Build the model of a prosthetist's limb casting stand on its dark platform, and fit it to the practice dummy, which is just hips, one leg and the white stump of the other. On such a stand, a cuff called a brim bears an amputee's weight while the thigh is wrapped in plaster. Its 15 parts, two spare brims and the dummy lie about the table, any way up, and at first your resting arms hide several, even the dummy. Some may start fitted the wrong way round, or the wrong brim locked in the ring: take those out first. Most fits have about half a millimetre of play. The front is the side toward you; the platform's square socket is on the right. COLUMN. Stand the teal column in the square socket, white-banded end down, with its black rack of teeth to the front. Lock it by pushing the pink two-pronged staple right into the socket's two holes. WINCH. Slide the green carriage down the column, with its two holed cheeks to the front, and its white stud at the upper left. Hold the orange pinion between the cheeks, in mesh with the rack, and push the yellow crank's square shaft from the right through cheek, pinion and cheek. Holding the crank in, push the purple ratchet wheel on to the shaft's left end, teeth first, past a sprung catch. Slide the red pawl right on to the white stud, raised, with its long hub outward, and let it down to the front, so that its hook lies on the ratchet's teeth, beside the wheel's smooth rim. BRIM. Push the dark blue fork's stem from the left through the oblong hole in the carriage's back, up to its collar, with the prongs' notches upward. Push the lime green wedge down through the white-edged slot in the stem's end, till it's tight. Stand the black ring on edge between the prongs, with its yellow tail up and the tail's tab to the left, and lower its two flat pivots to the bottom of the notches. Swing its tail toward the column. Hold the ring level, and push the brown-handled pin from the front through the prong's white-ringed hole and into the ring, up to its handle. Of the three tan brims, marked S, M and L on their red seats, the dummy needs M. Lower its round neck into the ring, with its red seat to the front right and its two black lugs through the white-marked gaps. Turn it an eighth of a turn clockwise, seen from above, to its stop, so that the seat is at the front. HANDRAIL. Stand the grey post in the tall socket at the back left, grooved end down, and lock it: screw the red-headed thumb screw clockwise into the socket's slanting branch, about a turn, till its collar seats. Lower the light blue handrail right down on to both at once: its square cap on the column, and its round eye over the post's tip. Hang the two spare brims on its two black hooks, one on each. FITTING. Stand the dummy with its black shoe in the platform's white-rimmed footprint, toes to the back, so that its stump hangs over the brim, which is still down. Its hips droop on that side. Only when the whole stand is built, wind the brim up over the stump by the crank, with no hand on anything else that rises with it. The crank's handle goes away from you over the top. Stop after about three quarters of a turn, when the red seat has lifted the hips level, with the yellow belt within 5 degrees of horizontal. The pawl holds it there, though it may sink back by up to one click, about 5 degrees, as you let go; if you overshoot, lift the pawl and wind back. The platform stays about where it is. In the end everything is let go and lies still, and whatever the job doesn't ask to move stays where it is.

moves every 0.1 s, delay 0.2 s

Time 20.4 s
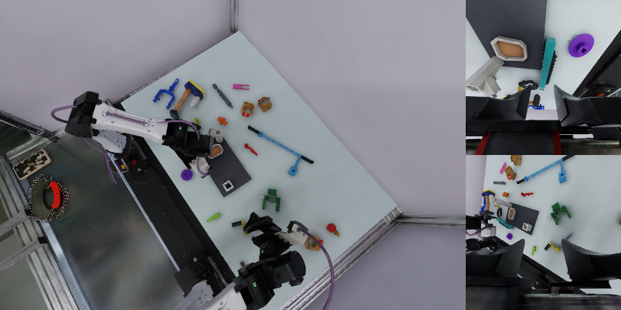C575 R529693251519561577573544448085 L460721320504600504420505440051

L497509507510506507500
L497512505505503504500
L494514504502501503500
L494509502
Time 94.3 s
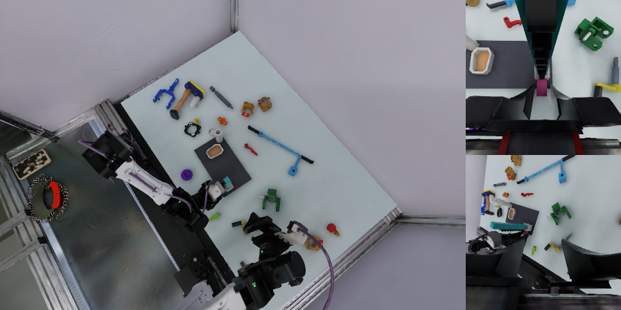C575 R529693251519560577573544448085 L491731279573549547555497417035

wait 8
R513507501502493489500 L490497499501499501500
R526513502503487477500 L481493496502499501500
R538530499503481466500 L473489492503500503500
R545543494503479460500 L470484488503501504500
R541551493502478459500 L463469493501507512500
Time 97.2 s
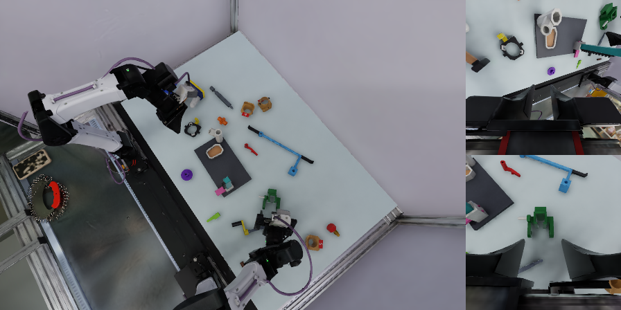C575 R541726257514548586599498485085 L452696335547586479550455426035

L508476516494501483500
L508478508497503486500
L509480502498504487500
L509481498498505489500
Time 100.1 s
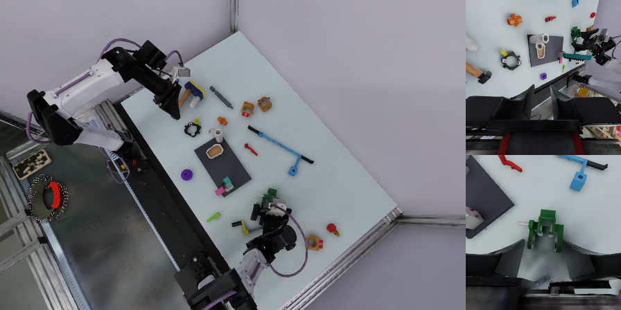C575 R539734266511551585599502486085 L454689344564572472541438434035

R506495503501501498460
R503497502501500499460
R502497502501500499460
R501497502501500499460
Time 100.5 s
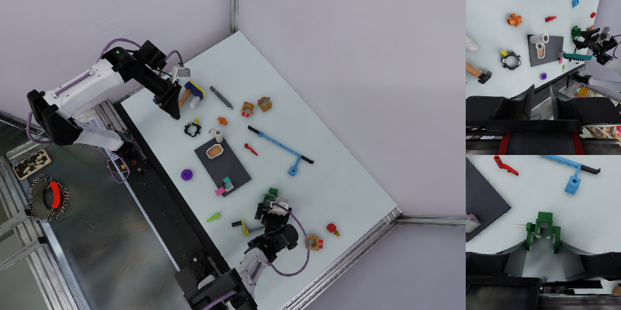C575 R541733267513551585599500485068 L454689344564572472541438434035

R501498501
R501498501
hold
hold
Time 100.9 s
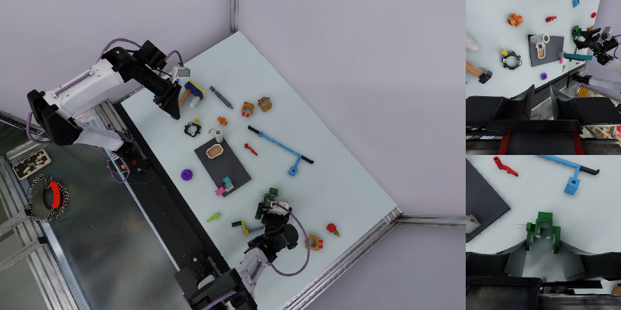C575 R541733267513550585599500485068 L454689344563572472541438433035

hold
R494492496498500504490
R489485493495500508490
R485466491493503511490
R482448491493505512490
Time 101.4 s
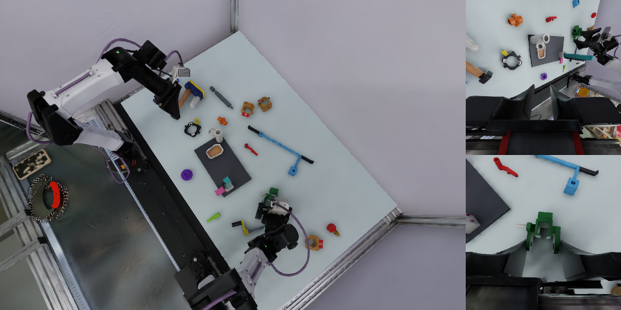C575 R541732267513551585599501485068 L454689344564572472541438433035

R474442491490509515490
R464447490487513518490
R453459486483517522490
R447466482480521523490
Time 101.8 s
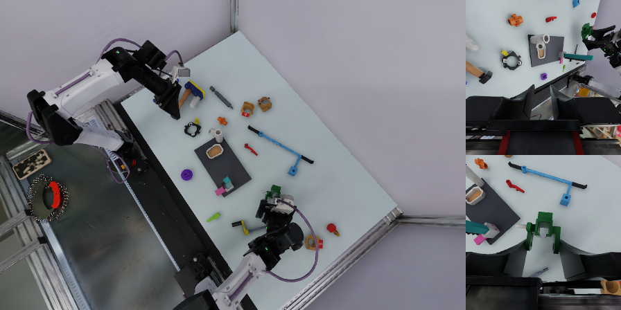C575 R540714268514553584598504481068 L454689344564572472541438433035

R446468478480526521490
R449467476480530517490
R454467476482533510490
R460467476484536505490
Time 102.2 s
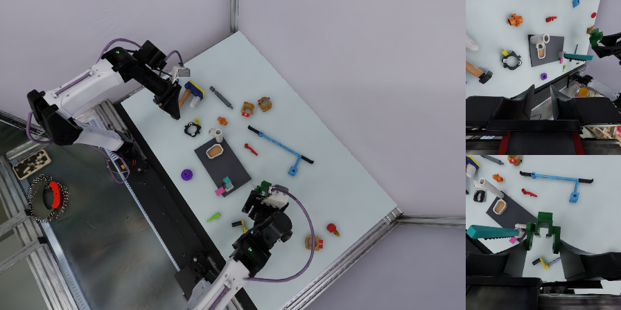C575 R526697269517564575593515467068 L454689344564572472541438433035

R469467483489538498490
R477467488494539492490
R483465499501538486490
R488464507507537481490
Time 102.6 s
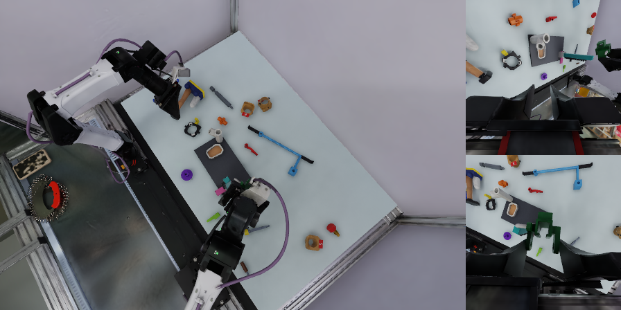C575 R509684271529571564583515446068 L454689344563572472542438433035

R485472518510532479490
R482481524512528478490
R488502516508520482490
R497515509506513487490
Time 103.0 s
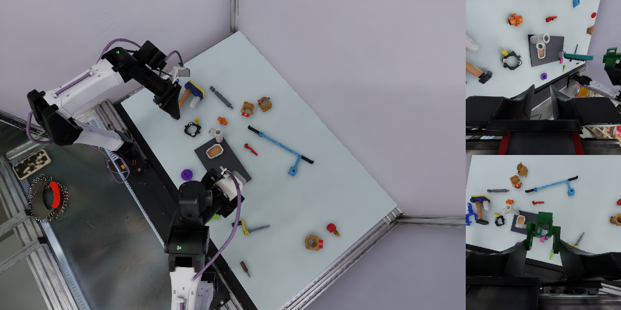C575 R496674278551561561572509431068 L454689344563572472542438433035

R509520498503510491490
R515525491499508492490
R513516490498507494490
R513507491499506494490
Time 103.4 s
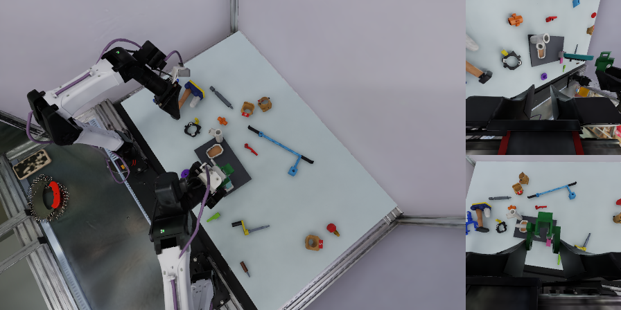C575 R490678283560553560568506426068 L454689344563572472542438433035

R512501492500506495490
R512500492499505495490
R512501491499505495490
R512502491498505494490
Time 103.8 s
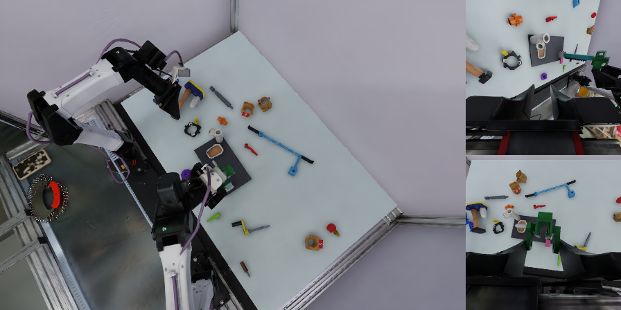C575 R491681283561553559567506426068 L454689344563572472542438433035

R510502491498504495490
R508501493499503496490
R505499495499502498490
R503499496
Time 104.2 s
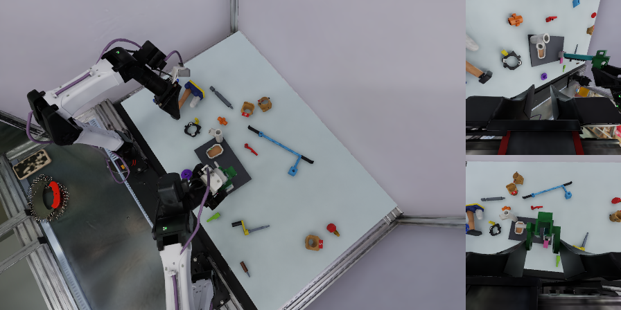C575 R492682282564552557565503424068 L454689344563572472542438433035

R501499498
hold
hold
hold
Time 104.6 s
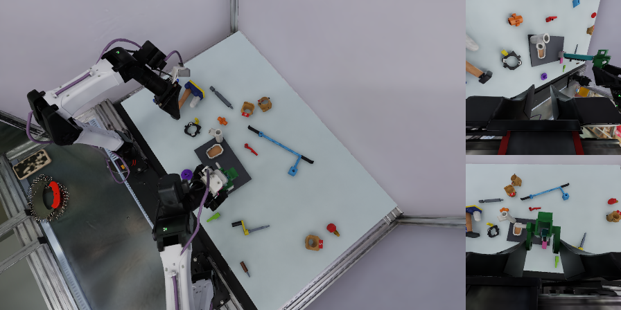C575 R493681281566550556564502423068 L454689344563572472542438433035

hold
hold
hold
hold
hold
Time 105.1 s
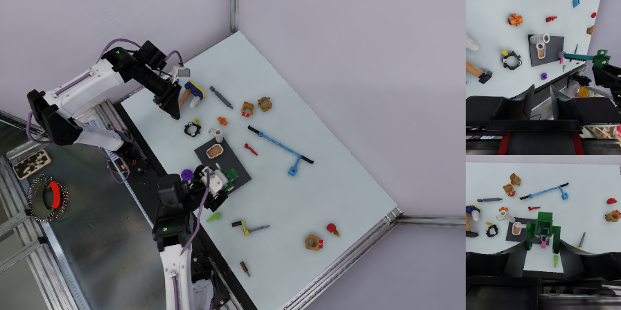C575 R493682281566551555564501423068 L454689344563572472542438433035

hold
R500501500501500499490
R501502500
R501504500
R501506500
R501507501
R500507502
R500506502
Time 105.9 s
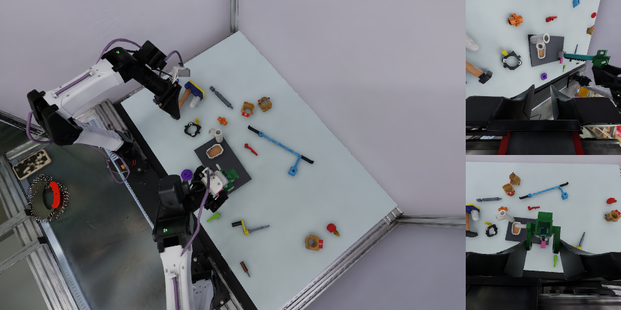C575 R494682280566551555564501423068 L454689344563572472542438433035

R500506502
R500506502
R500506502
R500505502
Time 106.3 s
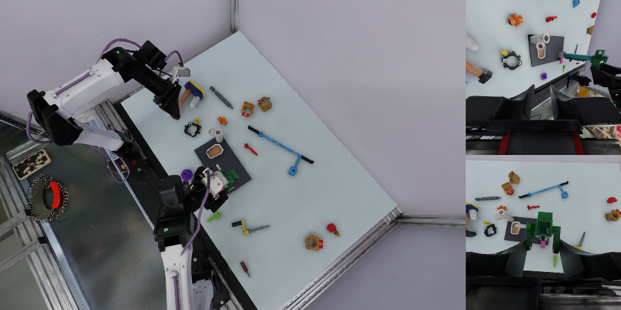C575 R494684280566551555564501423068 L454689344563572472542438433035

R500504502
R500503502
R500502502
R500502501
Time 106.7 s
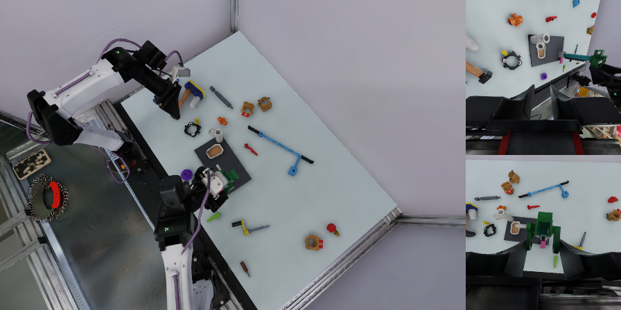C575 R494684280566551555564501423068 L454689344563572472542438433035

R501502501
hold
hold
hold
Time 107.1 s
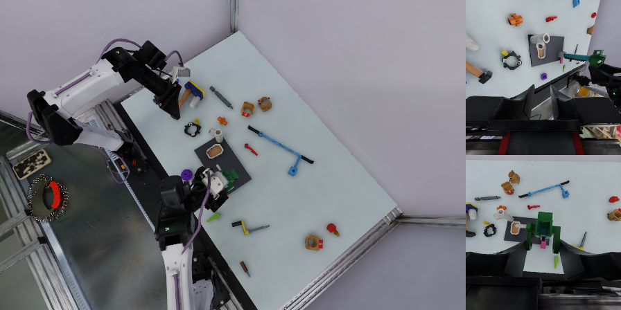C575 R494685281566551556564502423068 L454689344563572472542438433035

hold
hold
hold
R499506499
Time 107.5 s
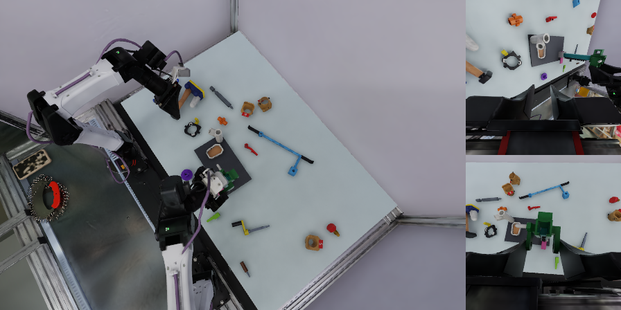C575 R494685281566550556564502423068 L454689344563572472542438433035

R499512499
R499520499
R499524501
R499526502
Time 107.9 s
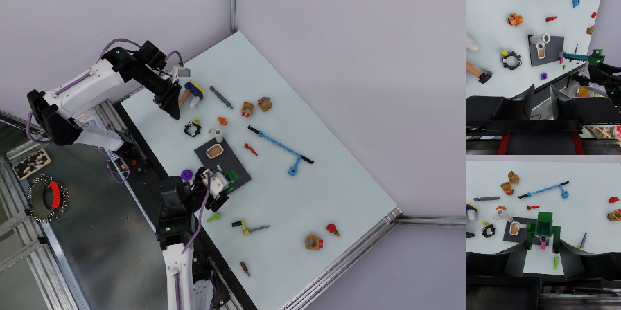C575 R494687280567550555564501423068 L454689344563572472542438433035

R499527502
R499528501
R499529501
R499530501
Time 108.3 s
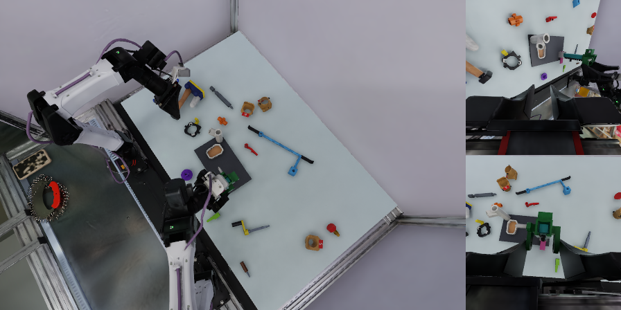C575 R494695280566550556564502423068 L454689344563572472542438433035

R499532501
R500534501
R500535501
R500534501
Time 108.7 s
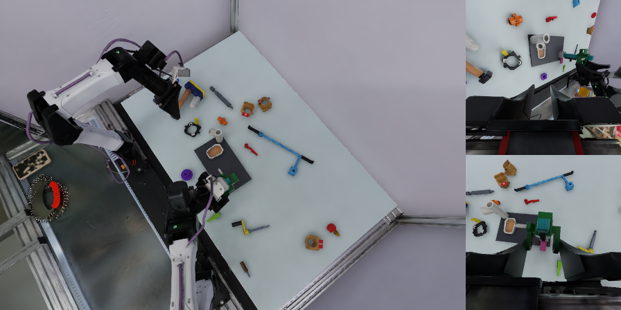C575 R494702280566549557564503423068 L454689344563572472542438433035

R500534501
R500534501
R500534501
R500534501
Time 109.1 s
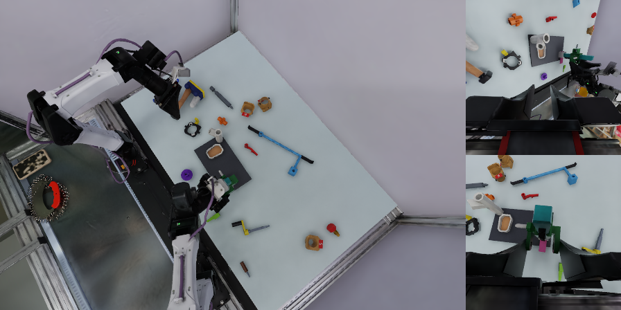C575 R494711281566549557564503423068 L454689344563572472542438433035

R500534500
R499530497496500501490
R498526493493499501490
R498518493493499501490
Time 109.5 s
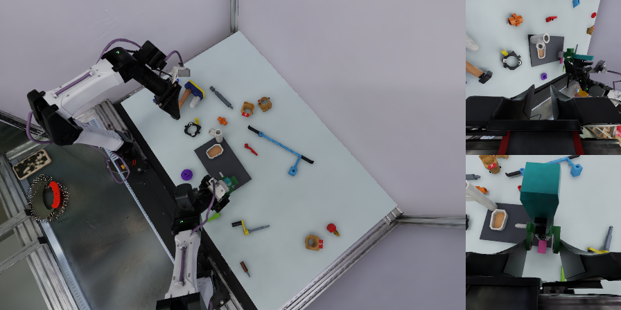C575 R494720281566549557564502423068 L454689344563572472542438433035

R498516493494499501490
R499510496496500500490
R500505499499501500490
R500505499
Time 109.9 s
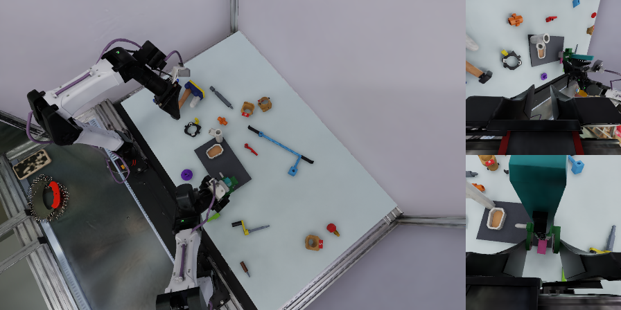C575 R494721281566549557564502423068 L454689344563572472542438433035

R500506499
R500505499
R500506499
R500506499
R500505499
R500505499
R500504499
R500503499
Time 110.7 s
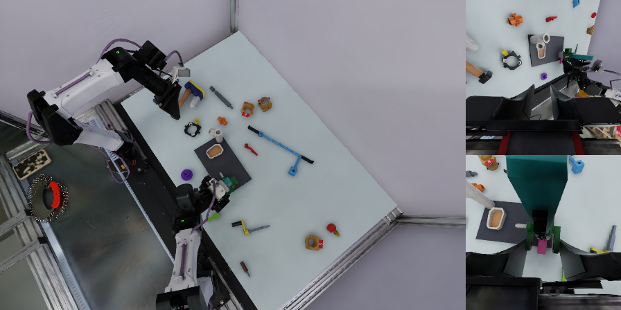C575 R494722281566549556564502423068 L454689344563572472542438433035

R500503499
R500503499
R500503499
R499503499
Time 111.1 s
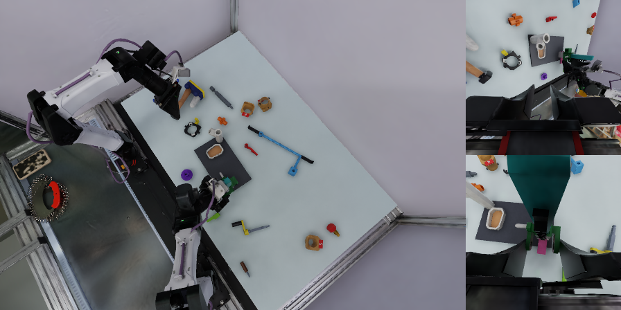C575 R494722281567549556564502423068 L454689344563572472542438433035

R498503499
R499503499
R499503499498499501514
R499503499498499501512
R499503499498499501511
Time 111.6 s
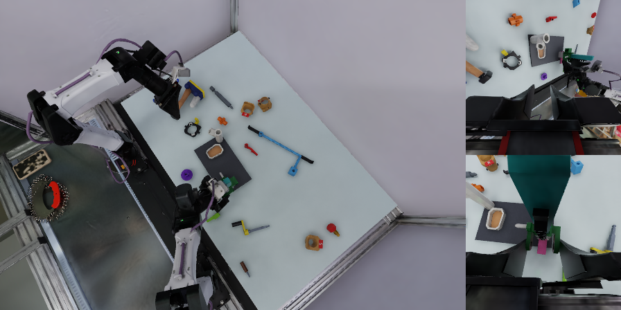C575 R494722281567548556563502423068 L454689344563572472542438433035

hold
R498497502
R498497503
R498497503
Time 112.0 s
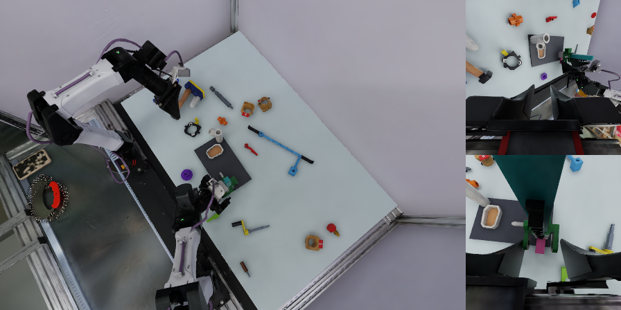C575 R494723280567550554563499423079 L454689344563572472542438433035

R498496503
R496494496501501501500 L499498505505509500500
R493491489500502500500 L497495510511518500500
R489488485 L507495520517529498505
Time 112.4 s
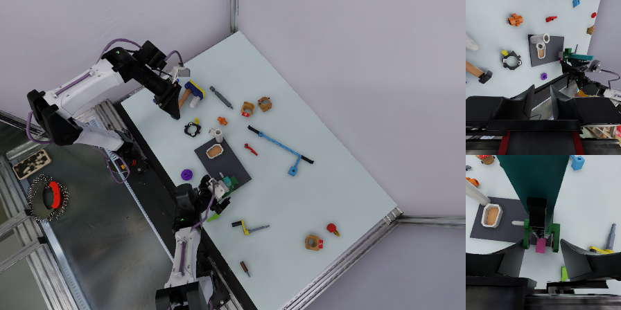C575 R494724280567551555564499423079 L454689344563572472541438433035

R487485485 L517496528522536495505
R486485483499501498500 L527505533524540494511
R487486480497501497500 L532514534525541493508
R486483474492496501500 L537523533526541493510
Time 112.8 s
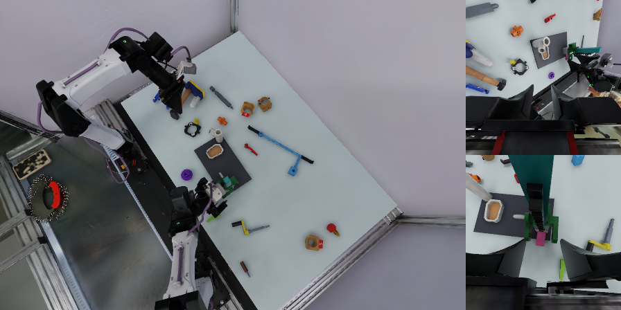C575 R490722277565553555564501423079 L458688350559574468522447418040

R485479468488490505500 L540529533526541492505
R501478461485491516500 L541535529528540492500
R514481457482493525500 L543539528529540491500
R526486457483494531500 L542542524530538492500
